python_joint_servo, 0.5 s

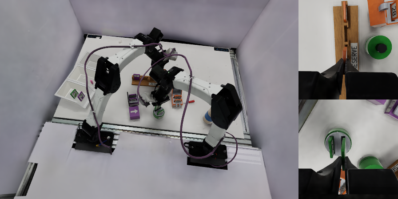R joints 50 101 80 -62 -23 -79, 195 -20 104, -24 32 -92, 77 64 2, 5. L joints -31 130 125 -60 34 53, 409 -24 142, 0 -65 -76, -100 1 -2, 6. Camera -198 5 891, 47 3 -88, 11 -99 2
right.servo_j([0.876, 1.770, 1.390, -1.077, -0.398, -1.376])
right.gripper.move(0.005)
left.servo_j([-0.543, 2.277, 2.185, -1.046, 0.585, 0.919])
left.gripper.move(0.006)

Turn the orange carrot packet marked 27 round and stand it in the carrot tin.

right.servo_j([0.877, 1.779, 1.361, -1.048, -0.397, -1.376])
right.gripper.move(0.000)
left.gripper.move(0.000)
